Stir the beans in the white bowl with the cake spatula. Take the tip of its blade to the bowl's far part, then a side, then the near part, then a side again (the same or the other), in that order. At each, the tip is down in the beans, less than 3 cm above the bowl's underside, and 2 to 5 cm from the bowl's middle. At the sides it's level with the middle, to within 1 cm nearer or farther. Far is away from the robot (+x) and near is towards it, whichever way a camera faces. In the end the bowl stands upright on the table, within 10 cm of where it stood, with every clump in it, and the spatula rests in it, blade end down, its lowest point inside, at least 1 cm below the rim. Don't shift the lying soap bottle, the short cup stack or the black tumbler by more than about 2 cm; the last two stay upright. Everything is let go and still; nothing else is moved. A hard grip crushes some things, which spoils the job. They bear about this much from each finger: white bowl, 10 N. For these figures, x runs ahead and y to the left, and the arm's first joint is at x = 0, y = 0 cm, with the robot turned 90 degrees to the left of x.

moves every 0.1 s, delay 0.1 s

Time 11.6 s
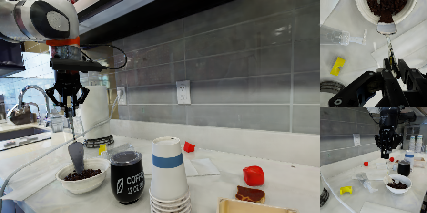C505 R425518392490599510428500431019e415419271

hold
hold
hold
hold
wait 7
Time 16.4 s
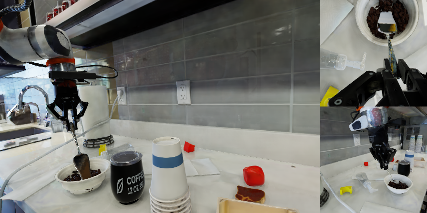C505 R425530392514597483428498430019e418419293

R503497498
R502498499
hold
hold
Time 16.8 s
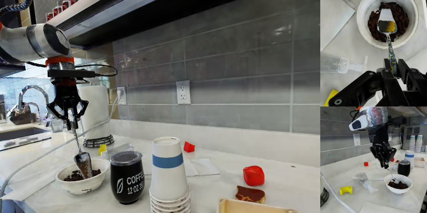C505 R426529392517597482427500431019e418419293

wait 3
R496506503497500497490
R493512506493500494490
R487523511488500490490
R481532517485500487490
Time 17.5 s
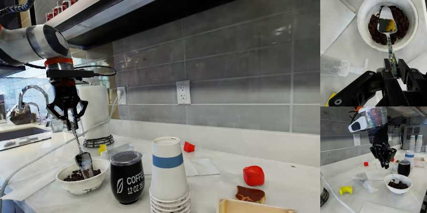C505 R426530391523595477427501431019e419420298

R479540520482500486490
R479545522481500486490
R482543521483501488490
R484539520485502489490
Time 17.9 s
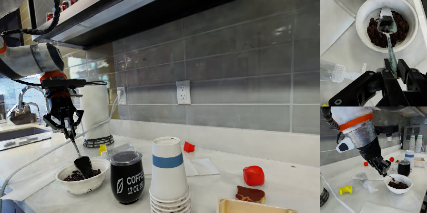C505 R422538394537586465428502430019e422424314

R487530516489502493490
R490521513492501495490
R493512509495501497490
R495506506497500499490
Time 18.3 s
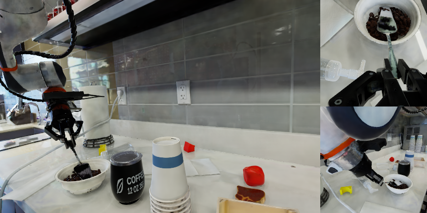C505 R420547397543578455427500431019e425433330

R496503504
R496503502
R496503501
R497504500
